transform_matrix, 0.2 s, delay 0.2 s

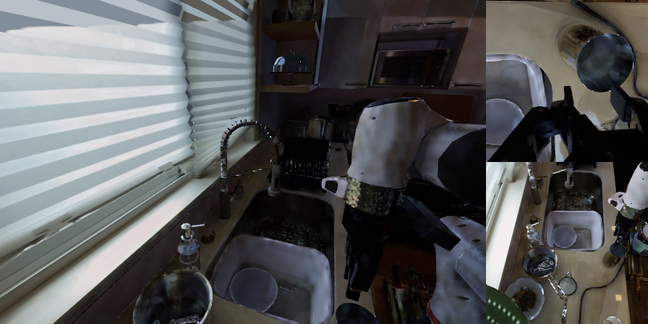R 258 167 462, 0 13 -99, -8 99 13, 46. Camera 322 528 836, 40 -84 -37, -90 -43 0
matrix: -0.997 -0.079 -0.003 0.258 -0.078 0.988 0.130 0.167 -0.007 0.130 -0.992 0.462; gripper: 0.046

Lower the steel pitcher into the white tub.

matrix: -0.997 -0.073 -0.007 0.251 -0.073 0.988 0.138 0.173 -0.003 0.138 -0.990 0.466; gripper: 0.045
